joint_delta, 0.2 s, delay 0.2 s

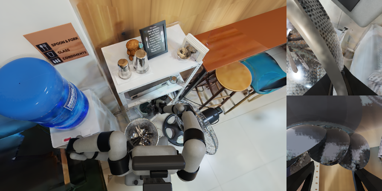R joints -53 5 -121 -51 -53 27 -24, 502 -89 -545, 70 -1 -72, 4 100 2, 55. L joints -26 64 -117 -112 -70 46 -13, 95 156 -545, 35 -21 -91, -53 76 -38, 11. Camera 36 56 680, 36 -2 -93, -3 -100 1

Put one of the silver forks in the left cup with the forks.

R369627541277527310485502 L500500500500500500500489
